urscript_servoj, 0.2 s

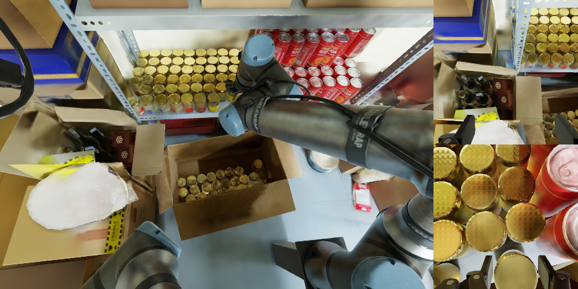R joints -55 -114 -107 -35 76 48, 631 -113 439, 35 -9 -93, -26 -97 0, 55. L joints -45 -53 -110 -85 72 40, 374 367 794, 49 2 -87, 2 -100 -1, 87. Camera 148 58 1026, 41 -8 -91, -9 -100 4
servoj([-0.9672, -1.9952, -1.8635, -0.6171, 1.3214, 0.8317]) # right
rq_move(96) # right
servoj([-0.7935, -0.9298, -1.9123, -1.4854, 1.2527, 0.6935]) # left
rq_move(1) # left

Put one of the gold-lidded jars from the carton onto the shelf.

servoj([-0.9684, -1.9935, -1.8641, -0.6172, 1.3216, 0.8304]) # right
rq_move(68) # right
